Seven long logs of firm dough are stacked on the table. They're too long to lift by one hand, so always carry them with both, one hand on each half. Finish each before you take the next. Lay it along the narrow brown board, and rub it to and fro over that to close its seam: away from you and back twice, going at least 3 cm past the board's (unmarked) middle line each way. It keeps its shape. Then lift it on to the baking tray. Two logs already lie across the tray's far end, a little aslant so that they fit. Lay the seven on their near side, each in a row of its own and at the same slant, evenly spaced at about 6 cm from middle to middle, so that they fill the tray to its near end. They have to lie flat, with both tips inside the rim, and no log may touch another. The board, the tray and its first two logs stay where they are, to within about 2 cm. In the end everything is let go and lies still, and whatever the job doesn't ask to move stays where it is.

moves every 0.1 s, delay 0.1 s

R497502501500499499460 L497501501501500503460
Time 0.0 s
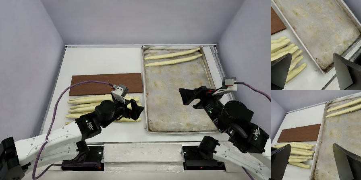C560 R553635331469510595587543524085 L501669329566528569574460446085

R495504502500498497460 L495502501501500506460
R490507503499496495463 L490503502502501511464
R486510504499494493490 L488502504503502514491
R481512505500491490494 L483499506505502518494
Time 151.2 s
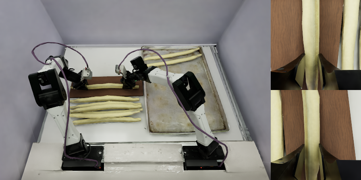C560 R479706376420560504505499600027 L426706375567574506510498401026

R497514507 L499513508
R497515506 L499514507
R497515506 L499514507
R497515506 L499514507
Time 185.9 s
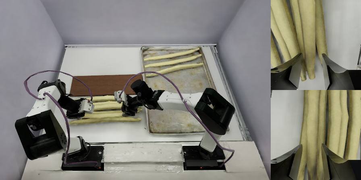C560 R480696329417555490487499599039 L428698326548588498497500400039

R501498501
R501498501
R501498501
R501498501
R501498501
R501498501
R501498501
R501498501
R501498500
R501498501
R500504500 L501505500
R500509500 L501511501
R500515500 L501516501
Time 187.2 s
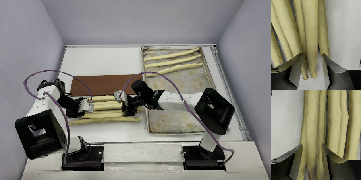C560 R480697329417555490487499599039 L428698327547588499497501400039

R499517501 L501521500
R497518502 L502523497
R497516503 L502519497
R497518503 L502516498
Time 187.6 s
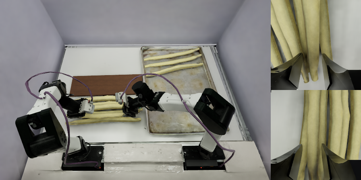C560 R481698328417554490487498599039 L428702328547588500497502400039

R498521502 L502515498
R499524501 L502517497
R499525501 L502518496497500499500
R500523501 L502516496497500499500
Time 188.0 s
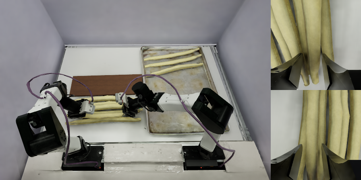C560 R480700329416554491487497599039 L427704328547588501497503400039

R499520501 L502514496
R499517501 L502512496
R499516501 L503512495
R499516501 L503512495
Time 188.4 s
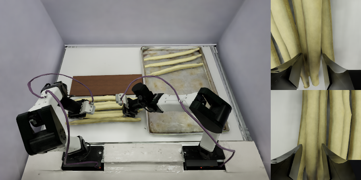C560 R480702329416554491487497599039 L427705328547588500497502400039

R500516501 L503512494497500499500
R500516500499501497500 L503512494497500499500
R500516500499501497500 L503512494497500499500
R501514500 L503511494497500499500
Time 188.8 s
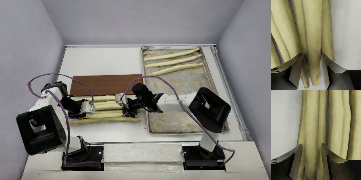C560 R480703329416554491487497599039 L427705328547588501497502400039

R500509499 L503511494497500499500
R499502499 L503511494497500499500
R498499500 L503511494497500499500
R499498499 L503511494497500499500
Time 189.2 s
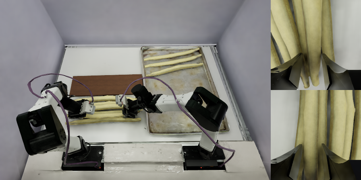C560 R480706329417556491488498599039 L427705328547588501497503400039

R499499499 L503511494497500499500
L503511494497500499500
L503511494497500499500
R500498500 L503497494497500499500
R500498500 L503486493497500499500
R500498500 L503480494497500499500
R500498500 L502473495
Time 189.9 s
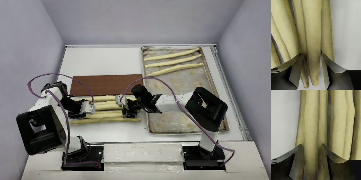C560 R480706329417556491488498599039 L427704328547588500497502400039

R500498500 L502471497
R500498500 L502474495
R500498500 L503481493
R500498500 L503487493
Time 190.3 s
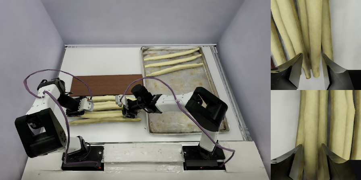C560 R480706329417556491488498599039 L427698329547588500497502400039

R500498500 L503491494
R500498500 L502496496
R500498500 L502500498
R500498500 L501503499
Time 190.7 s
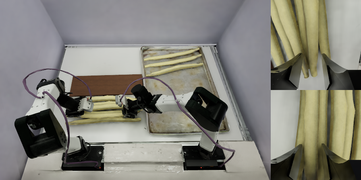C560 R480706329417556491488498599039 L428697327548588498497500400039

R500498500 L501506499
R500498500 L501509499
R500498500 L502510498
R499498500 L502508498
R499497500 L502506498
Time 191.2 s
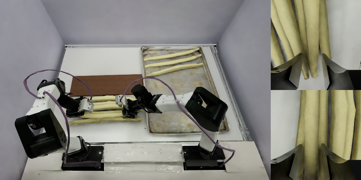C560 R480706329418556491488498599039 L428698328547588499497501400039

R499497500 L501504498
R499497501 L502504497
R499497501 L502504497
R499497501 L502504497
R499497500 L502503497
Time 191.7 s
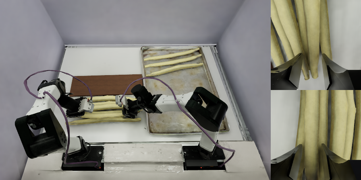C560 R480706329418556491488499599039 L427699328547588500497501400039

R499497500 L501502498
R499497501
R499497501
R499498501
R499498501
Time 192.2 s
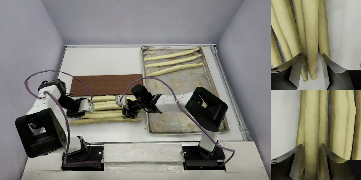C560 R481706329418556491488499599039 L428700327548588499497500400039

R498498501
R498498501 L500506500
R499498501 L500511500
L500511500
L499511502
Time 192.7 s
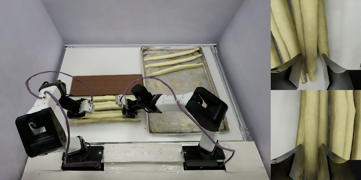C560 R480706329418556491488498599039 L428701327548588498497499400039

L499509504
L499510503
L499507503
L499507503
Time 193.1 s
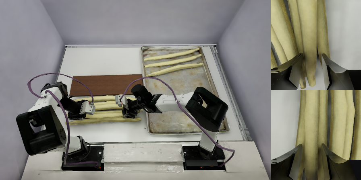C560 R480706329418556491488498599039 L428705326548588498497499400039

L499507503
L499507502
L499505502
L499503503
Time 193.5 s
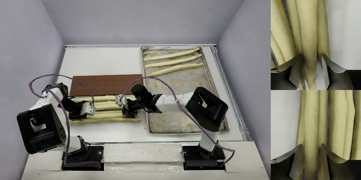C560 R480706329418556491488498599039 L428707326548588498497499400039

L499502503
L499501501
hold
hold
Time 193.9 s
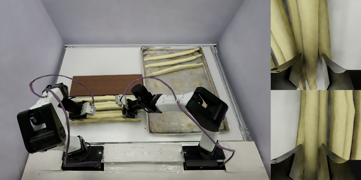C560 R480706329417556491488498599039 L428708327548588498497500400039

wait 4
R500500500500500500495
R500500500500500500474 L500500501500500500474
R500500500500500500475 L500500501501500500474
R500500500500500501484 L500500501501500500481
R500500500500500500486 L500500499500500500486
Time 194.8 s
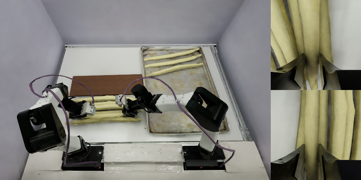C560 R480706329417556491488498599027 L428708327548588499497500400028

R500500500500500500486 L500500499500500500486
R500500500500500500486 L500500499500500500486
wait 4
R500492500 L500492499
R500484500 L500484499
R500471499 L501470499
R500458499 L500457499
R498449507 L499447507
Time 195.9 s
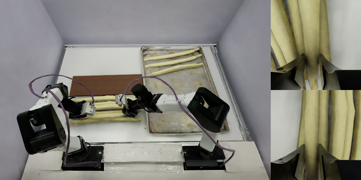C560 R481703328418556491488499599027 L428705327548588499497500400028

R498447514 L499445514
R499460527 L500459527
R501473536 L502472538
R503485539 L504485541
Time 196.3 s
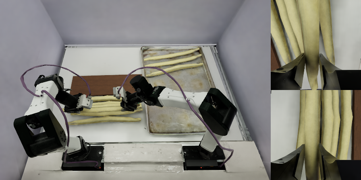C560 R480689333418556492489497599027 L427692332547588500496502400028

R501494544 L503492544
R498499546500497502490 L500494545
R498500548501497502490 L499494548501498501490
R498501550502497502490 L500495550
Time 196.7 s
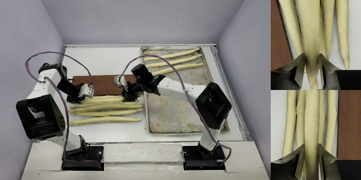C560 R481687343418557492490499599027 L428691343549587498495500400028

R499502551502497502490 L500497550
R499503550501497502490 L501497549
R500511547501497502490 L502505546
R501517544501498502490 L502512544
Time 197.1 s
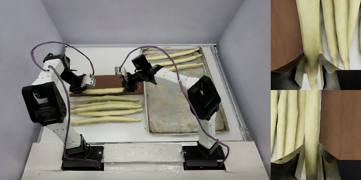C560 R480688360418557492489498599027 L428692359548588499496501400028

R501518534501498502490 L502513534
R500521527501498502490 L502516526
R500522521501497502490 L501516520
R499515516502497503490 L500509514
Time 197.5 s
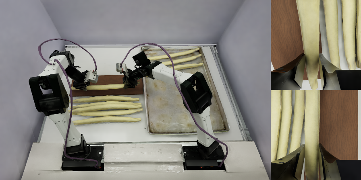C560 R481694369418557492490499599027 L429698368548587498495500400028

R499518513502498503490 L500511512
R499519510502498503490 L500512510
R499521509502498503490 L500514508
R499519507501498503490 L500513506
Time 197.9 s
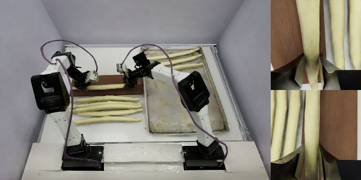C560 R481698371418557492489498599027 L428702370548588499496501400028

R499519506501498502490 L500513505
R499517505501498503490 L500510505
R500518505501498503490 L500510505
R500516505500498503490 L501510504
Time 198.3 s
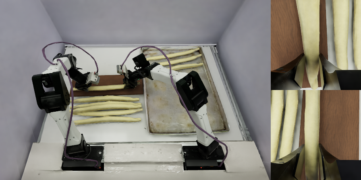C560 R481701372418557492489498599027 L428705371548588499496501400028

R500514504500498503490 L501509504
R500511503500498502490 L501505503
R500508503500498503490 L501501503
R500508503500498503514 L501500503500499501514
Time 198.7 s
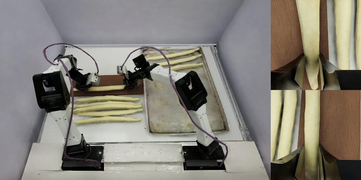C560 R481703372418557492489498599027 L428707371548588499496501400028

R500508503500498503508 L501500503500499501508
R500507503500498502507 L501500503500499501506
R502512498 L501500503
R503515494496500497500 L501500503
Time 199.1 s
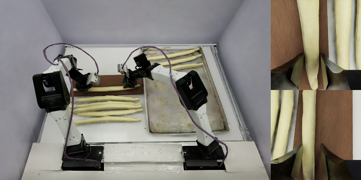C560 R480701375415553493488493599035 L428707371548588499497501400035

R503515493496500496500 L500500503
R503510494497500497500 L500500503
R503510495497501497500 L499502503
R503510495497501497500 L499503503
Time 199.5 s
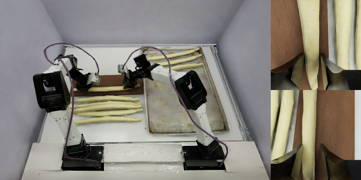C560 R480702375415553492487494599035 L429707371548588499497501400035

R504510496497501497500 L499503502
R504510496497501497500 L500503501
R504510497497501497500 L500503500
R504510496497501497500 L500503500
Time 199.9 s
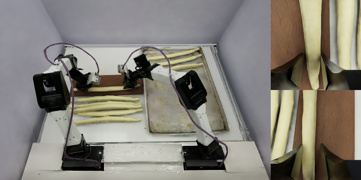C560 R480702374415553492487494599035 L428707372547588500497502400035

R504509497497501497500 L500503499
R504509497498501497500 L500503499
R504509497498501497500 L500502499
R504509497498501497500 L500502499
R504508498498501497500
R504508498498501497500
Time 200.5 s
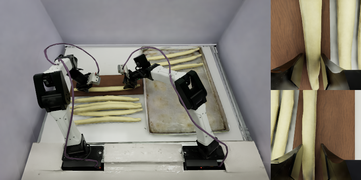C560 R480703374415553492487494599035 L428708372547588500497501400035

R504508498498501497500
R504508498498501498500
R504508498498501498500
R503507498498501498500
R503507498498501497500
R503507498498501497500
R504507498498501497500
R503507498498501497500
R504507498498501497500
R504507498498501497500
R503507498498501497500
R503505497498501497508
R504503495498501497508
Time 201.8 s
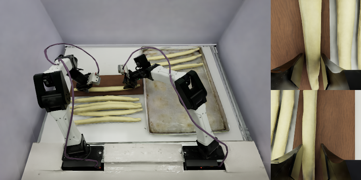C560 R480703374415552492487494599035 L429708372547588500497501400035

R504502495498501497507
R497487501
R493479505504500504500
R493480505504500503500
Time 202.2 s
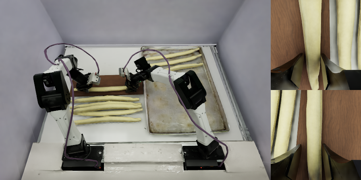C560 R483708372418557490488501599042 L429708372547588500497501400035

R493482505504500504500
R493484505504500503500
R493486505504500503500
R493488505504500503500
R493488505504500503500
R493488505504500503500
R493488505504500503500
R493488505504500503500
R493488505504500504500
R493488505504500504500
R493488505504500503500
R493488505504500503500
R493488505504500503500
R493488505504500503500
R493488505504500503500
R494488505504500503500
R494488505504500503500
R494489504504500503500
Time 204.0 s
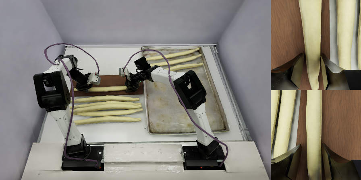C560 R483708372418557490488500599042 L429708372547588500497501400035

R494489504504500503500
R495489503503499503500
R496489503503499503500
R496489502502499503500
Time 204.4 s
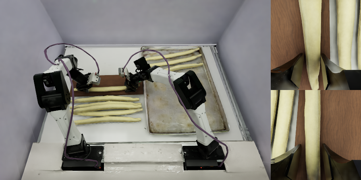C560 R482708373418557492489499599042 L429708372547588500497501400035

R497490502502499503500
R497490502502499502500
R498490501
R498491501
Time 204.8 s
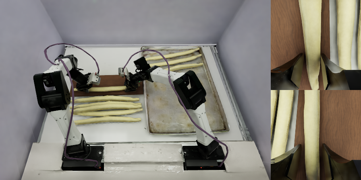C560 R482708373418556492489498599042 L429708372547588500497501400035

R498491501
R498491501
R498491501
R498492501
R498492501
R498492501
R498492501
R499493500
R499496499
hold
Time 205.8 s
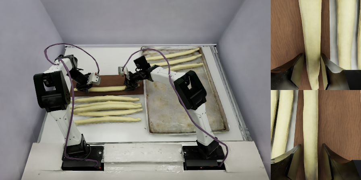C560 R481706374417556493489497599042 L429708372547588500497501400035

R501503498
R501503498
R501503499
R501503499
R501503500
R501503499
R501503500
R501503500
R500506500
R500509500
R500507500
R501505500
R500505500
R501506500
R501506500
R501506500
R501506500
R500505500
R500505500
R500505500
R500505500
R501505500
R500505500
R501505499
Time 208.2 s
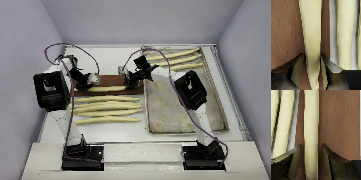C560 R481705373417555492488496599042 L429708372547588500497501400035

R501505499
R501505499
R501506499
R501505498
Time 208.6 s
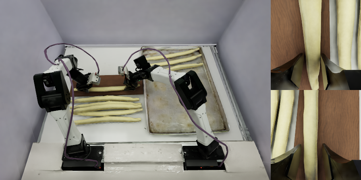C560 R481705373417555493488496599042 L429708372547588500497501400035

R501509499499500500496
R501511499
R501512500
R500506500
R500499501
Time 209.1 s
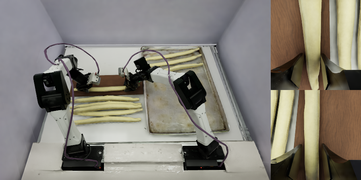C560 R481708373417555492488497599039 L429708372547588500497501400035

R500495501
R500494501
R500494501
R500494501
R500494501
R500494501
R500494501
R500494501
R500494501
R500494501
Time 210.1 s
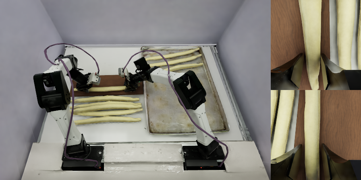C560 R481708373417555492488497599039 L429708372547588500497501400035

R500494502
R500494502
R499494502
R499494503
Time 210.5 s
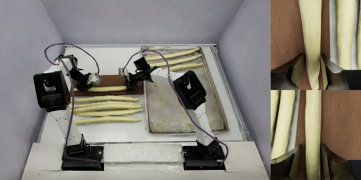C560 R481708372417555491488498599039 L429708372547588500497501400035

R499495503
R499495502
R500496502
R500496501
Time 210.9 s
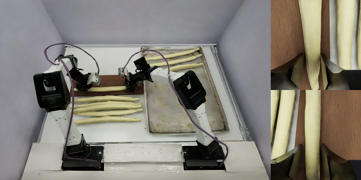C560 R481708373417555491488498599039 L429708372547588500497501400035

R500497501
R499497501
R499497501
R500497501
R499497501
R500497501
R499497501
R500498501
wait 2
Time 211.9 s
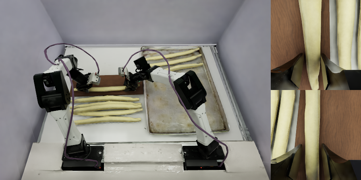C560 R481707373417555492488497599039 L429708372547588500497501400035

hold
hold
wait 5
R500501500499500499473 L500500500500500500478
R500501500499500499473 L500500500500500500478
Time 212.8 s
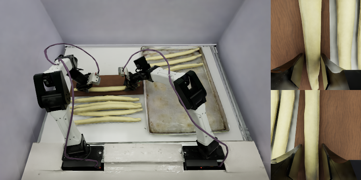C560 R481706373417555492488496599036 L429708371547588499497501400032

R500502499499500499480 L500500501501500499484
R501501500500500499486 L500500502501500499485
R501502500500500499486 L500500502501500499486
R501501501500500499486 L501500502501501499486
R500497506 L501498506
R500492511 L501496509
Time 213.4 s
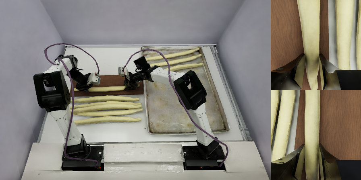C560 R481706373417555492488497599027 L429708371547588499497500400028

R499492525501500500490 L500496525503501500490
R496496537503500501490 L499496539504501500490
R496500546504499503490 L497497547505500500490
R497501550505499503490 L499498552506500500490
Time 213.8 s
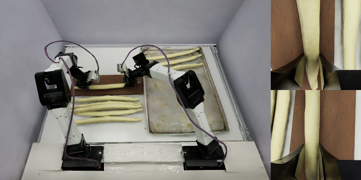C560 R481704378418557492488497599027 L428707376548588499497500400028

R498500549504499503490 L500496550505500500490
R499500539503499503490 L501497541505500501490
R500500527502499503490 L502497530504501501490
R501507512500498503490 L503501514
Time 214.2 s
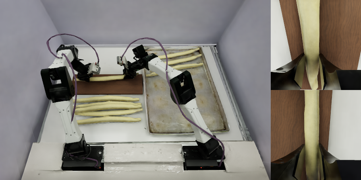C560 R479704393418557495488491599027 L427707390548588503498505400028

R501512507499499503490 L502504509
R501511505500499503490 L502503507
R501510504500499503490 L502502506
R501504494499499503490 L503496496501501501490
R501498484498499503490 L503491486
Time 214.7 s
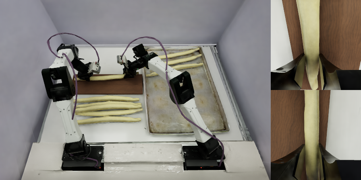C560 R480704393418557495488492599027 L427708391548588503498504400028

R502496469497499503490 L503491471499501501490
R501488456496499502490 L503490459
R502490451494499502490 L502490452496500501490
R499490452495499502490 L499490451497500502490
